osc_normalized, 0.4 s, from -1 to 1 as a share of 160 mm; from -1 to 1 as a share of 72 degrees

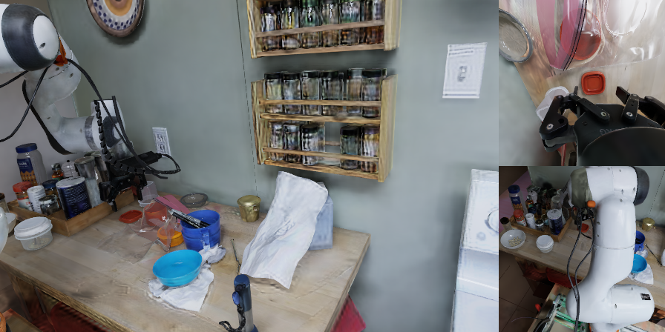R 543 311 47, 0 0 -100, -98 18 0, 87. Camera -84 -595 521, 78 52 -34, 53 -85 -9

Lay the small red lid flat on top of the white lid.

[0.002, -0.002, -0.120, 0.000, 0.000, 0.000, -1.00]
